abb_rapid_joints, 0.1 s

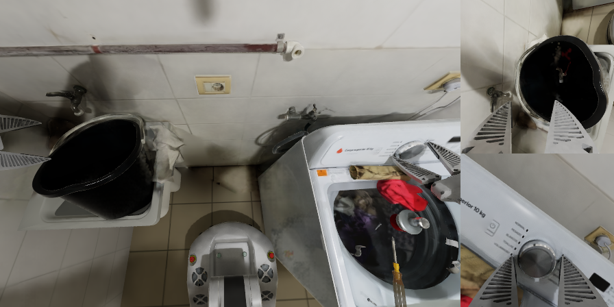R joints -56 -70 -11 -77 26 -19 25, 704 -592 80, 86 -2 -51, 30 -80 52, 88. L joints -35 60 100 -68 -1 16 -69, 711 487 203, 46 11 -88, -88 -10 -47, 78. Camera 532 23 560, 36 -2 -93, -3 -100 1
T_ROB_R: MoveAbsJ [-55.7,-70.0,-11.0,-76.5,26.3,-18.7,25.4], vmax, fine, tool0;
T_ROB_R: g_MoveTo 88.4;
T_ROB_L: MoveAbsJ [-34.6,59.7,99.5,-68.3,-1.4,15.6,-68.7], vmax, fine, tool0;
T_ROB_L: g_MoveTo 78.1;

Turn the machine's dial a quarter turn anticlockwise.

T_ROB_R: MoveAbsJ [-58.5,-71.3,-8.6,-78.3,27.7,-19.2,25.0], vmax, fine, tool0;
T_ROB_R: g_MoveTo 90.0;
T_ROB_L: g_MoveTo 79.8;
